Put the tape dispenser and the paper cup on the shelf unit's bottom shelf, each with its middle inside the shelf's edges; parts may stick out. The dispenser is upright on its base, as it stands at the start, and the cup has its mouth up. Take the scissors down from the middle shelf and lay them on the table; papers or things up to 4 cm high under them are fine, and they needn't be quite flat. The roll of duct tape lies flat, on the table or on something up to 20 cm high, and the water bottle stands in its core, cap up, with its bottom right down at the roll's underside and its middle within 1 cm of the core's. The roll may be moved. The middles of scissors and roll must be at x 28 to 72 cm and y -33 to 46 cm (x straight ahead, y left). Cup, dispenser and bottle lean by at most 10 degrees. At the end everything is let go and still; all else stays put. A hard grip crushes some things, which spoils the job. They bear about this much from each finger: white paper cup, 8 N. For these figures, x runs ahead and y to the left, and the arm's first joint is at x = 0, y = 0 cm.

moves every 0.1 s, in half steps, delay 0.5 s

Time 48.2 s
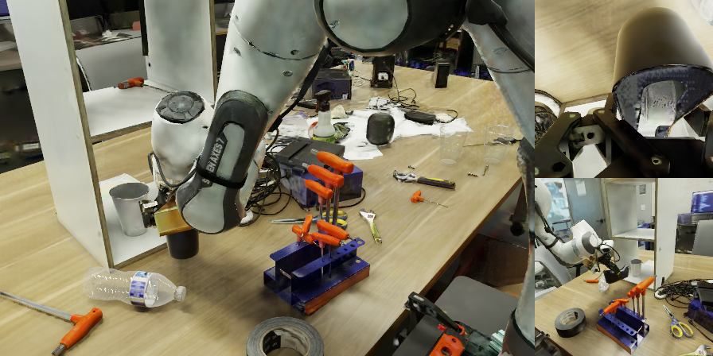C527 R454632457483588544408502461060e531505370

R503498494
R503498493
R503498494
R505496495
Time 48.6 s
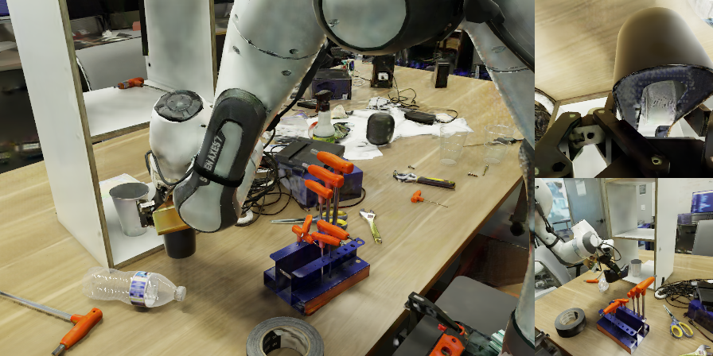C527 R452632457482588544409502459060e531505371

R505496497
R505496497
R505498497
R505500497
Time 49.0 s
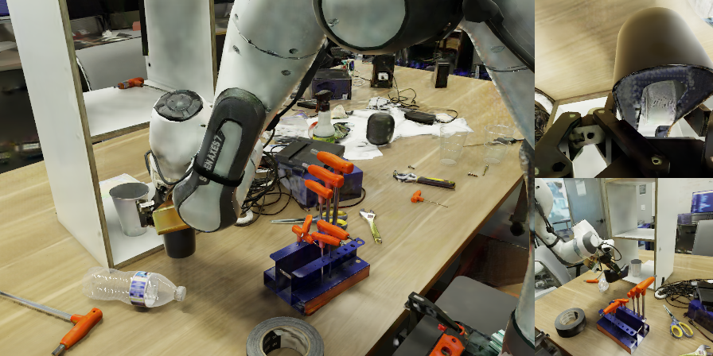C527 R452632457482588544409502459060e531505371

R505500497
R505502497
R505502497
R503502496
hold
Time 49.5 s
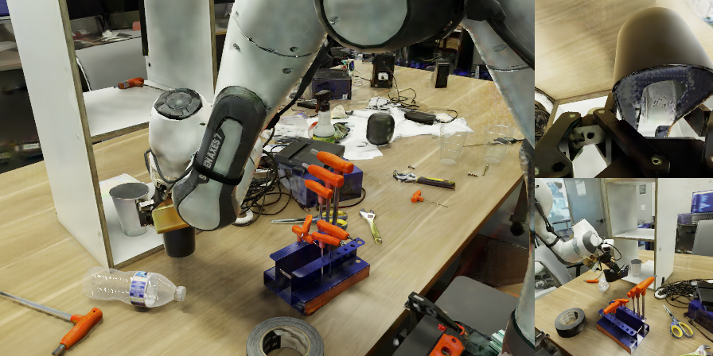C527 R452631457482588543409502459060e531505371

hold
hold
hold
hold
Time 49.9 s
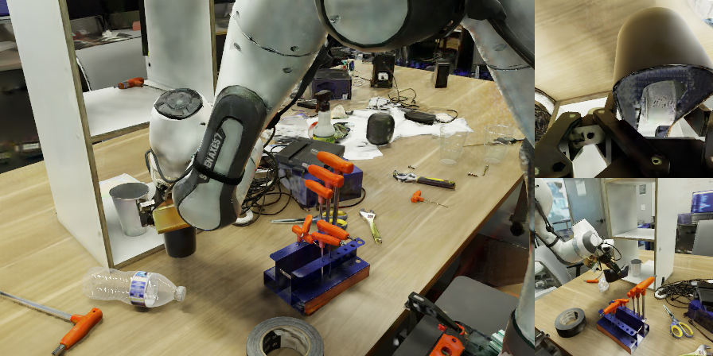C527 R453632457483589543409502460060e531504371

hold
hold
hold
hold
R501504527
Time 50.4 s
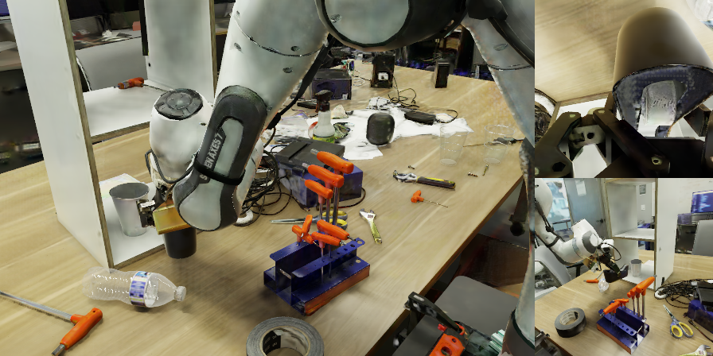C527 R453632456483589543409502459060e531504372

R500508551502500500490
R496520603504498503490
R488530648506494503490
R472546688507492505490
R462562709509490506490
R453576692507490507490
R445584669507490507490
R446584622505490507490
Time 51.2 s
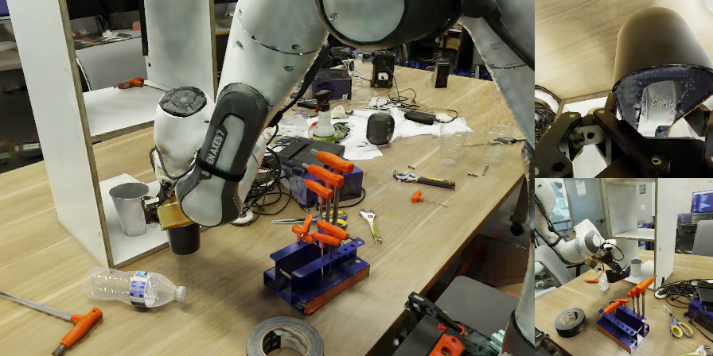C527 R455632464483589543409502459060e531507378

R446578587503492507490
R455570552503494507490
R464560530501496504490
R472546519
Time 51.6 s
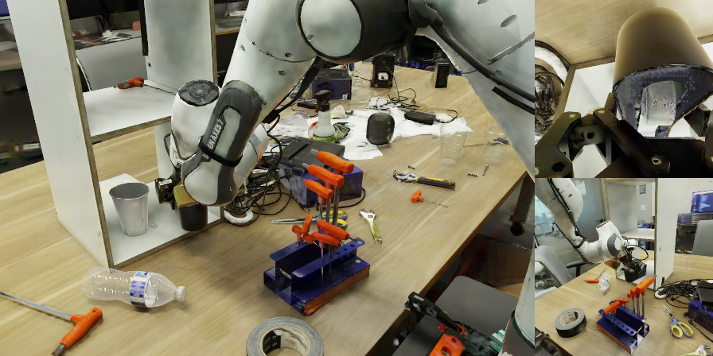C527 R454635488480587545410502456060e531514392

R477536512
R483530513
R488526512
R489528512
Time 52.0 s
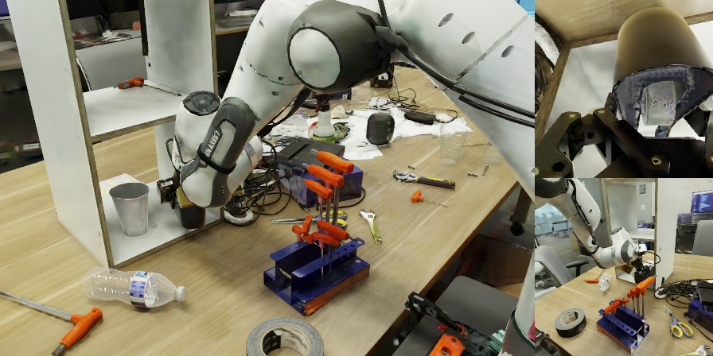C527 R450643500478586546411502454060e529525403

R492528511
R492528511
R494520509
R495510507
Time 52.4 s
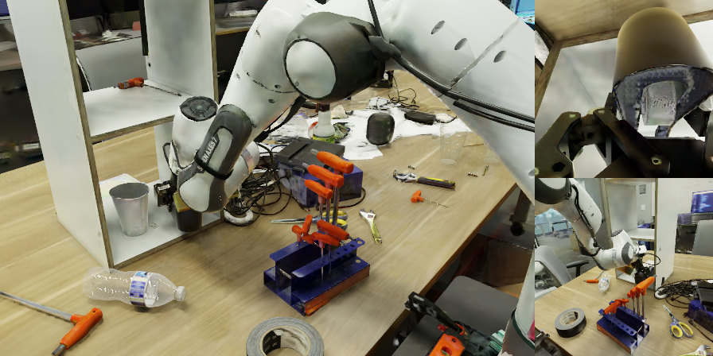C527 R448644501477586546412502453060e529528403

R495502503
R496496499
R499494496
R501494496
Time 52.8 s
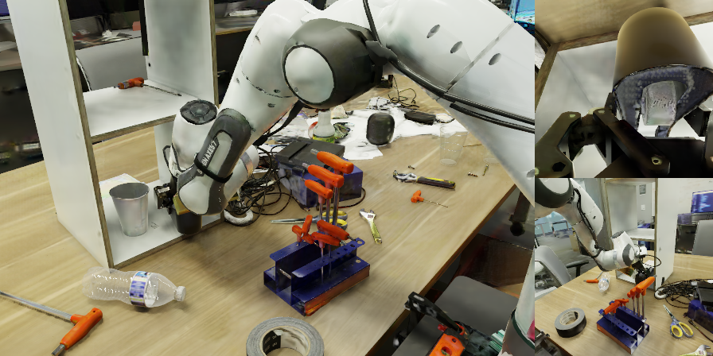C527 R448647501477586545412501453060e528530404

R503496494
R505496495
R505498495
R503498494
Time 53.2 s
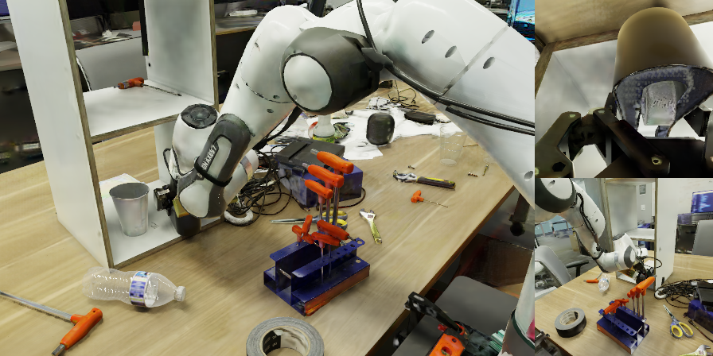C527 R447648503476586546412501453060e528532406

R503498494
R503498494
R503498494
R505498495
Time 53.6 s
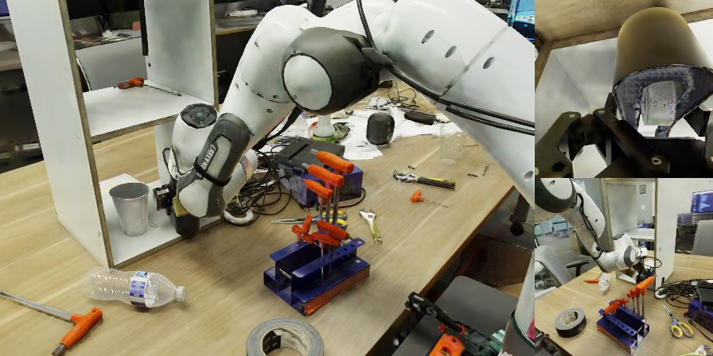C527 R447648503476586546412500453060e528532405

R505498495
R505498495
R503498494
R503496496
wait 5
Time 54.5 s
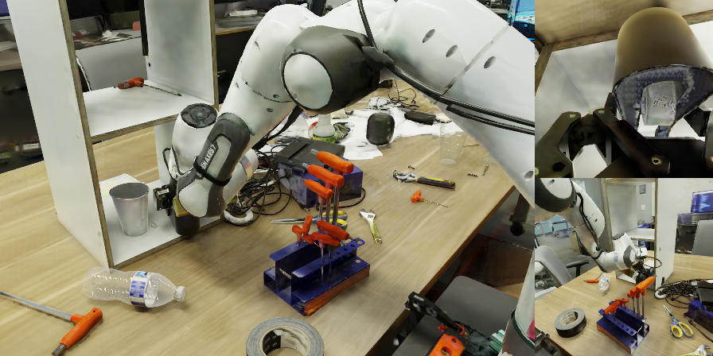C527 R447648502476586545412500453060e528532405

hold
R500502502500500500523
R500500502500500500523
R500500502500500500523
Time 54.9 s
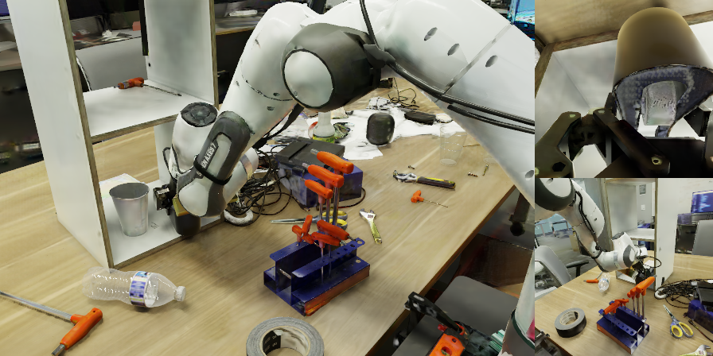C527 R447648502476586545412500453060e528531405

R502504500500500500516
R506514499500500498507
R507518497
R506516499
R502512500
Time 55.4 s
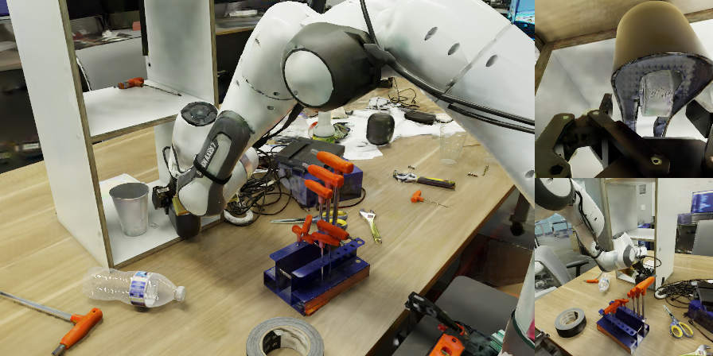C527 R447646502475585546412500453076e528531405

R498508502
R495506503
R495504503
R495502503
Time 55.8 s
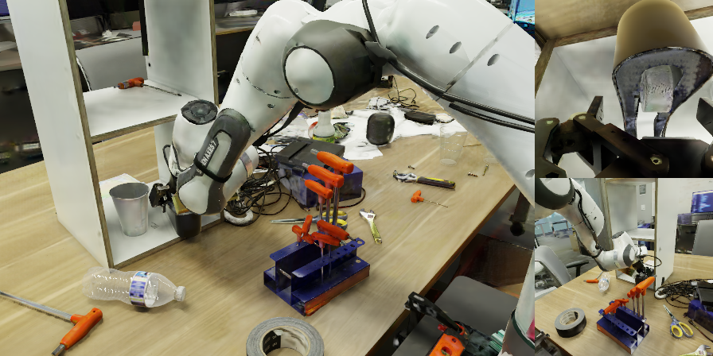C527 R447647502476586545412500453083e529530405

R495500505
R495500505
R495500505
R495500505
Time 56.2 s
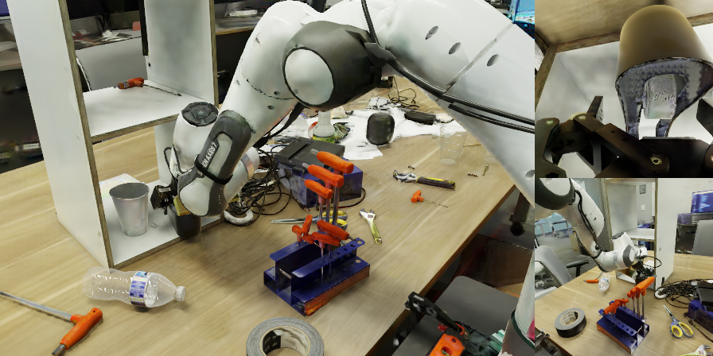C527 R448648501476586545412501453083e528530405

R495500503
R496500501
hold
hold
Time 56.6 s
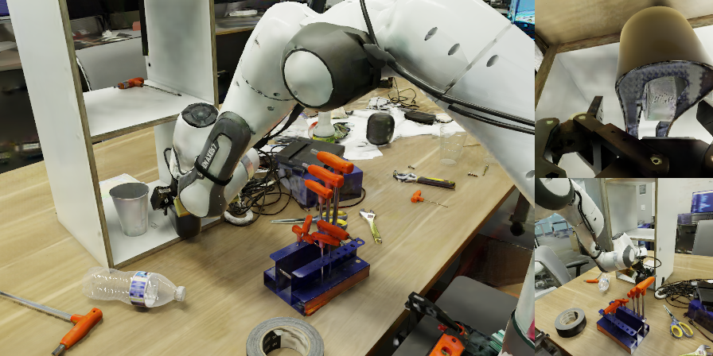C527 R448648502476586546412501452083e528531405

hold
hold
R508480489
R512458478
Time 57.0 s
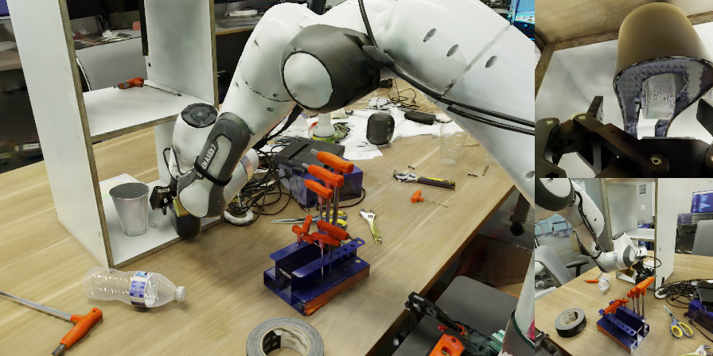C527 R447648502476586546412501452083e528531405

R523428454498498502500
R534402427
R538412377492480498500
R537430332491462496500
R525464295489442494500
R513490274489428492500
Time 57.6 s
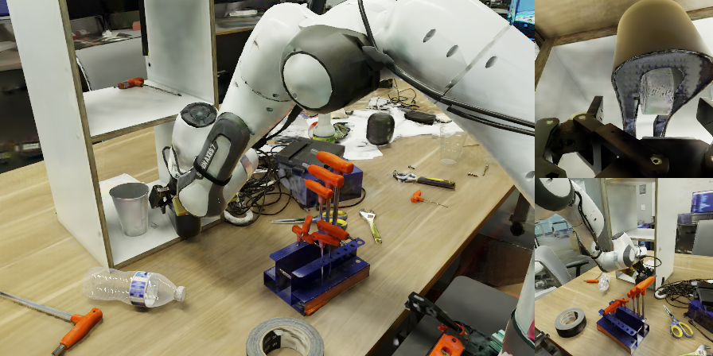C527 R447646502475585547412501452083e528530404

R499502274491416492500
R487500282497410493500
R484502297502410500500
R484502308507412505500
